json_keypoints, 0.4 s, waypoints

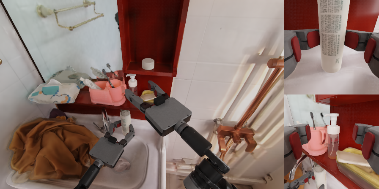R 597 7 130, 84 54 -1, 54 -84 -2, 106. L 625 87 -169, 90 -43 -1, -43 -90 -4, 26. Base. Camera 75 -1 514, 78 -1 -63, -1 -100 0
{"right": {"points": [495.9, -57.7, 130.2, 563.5, 59.7, 130.9, 630.9, -46.7, 128.3]}, "left": {"points": [516.3, 138.4, -167.2, 615.1, 66.4, -169.7, 634.8, 108.3, -168.0]}, "base": [0.0, 0.0, 0.000]}

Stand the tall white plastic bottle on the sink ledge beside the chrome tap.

{"right": {"points": [499.6, -57.6, 127.2, 567.8, 59.4, 127.7, 634.6, -47.0, 124.4]}, "left": {"points": [532.8, 142.3, -166.2, 637.7, 83.0, -168.0, 646.8, 103.2, -167.2]}, "base": [0.1, 0.0, 0.000]}
